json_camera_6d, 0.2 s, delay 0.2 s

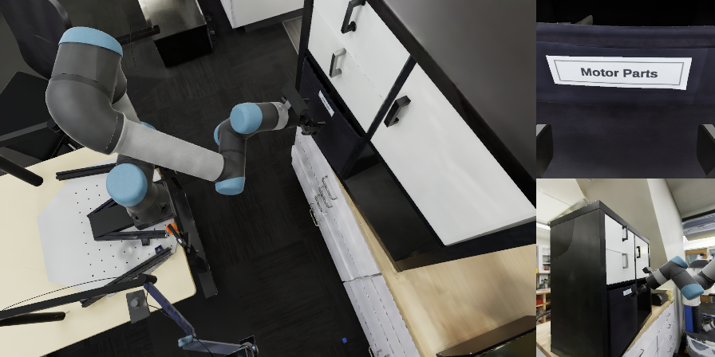R 143 -204 1066, 72 -18 67, 48 83 -30, 85. Camera 1231, -1 -33 -94
{"arm": {"position": [0.143, -0.204, 1.066], "rotation": [0.497, -0.535, -0.683, 0.479, 0.826, -0.298], "gripper": 0.085}}

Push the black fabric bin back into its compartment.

{"arm": {"position": [0.114, -0.141, 0.992], "rotation": [0.346, -0.430, -0.834, 0.372, 0.879, -0.298], "gripper": 0.085}}
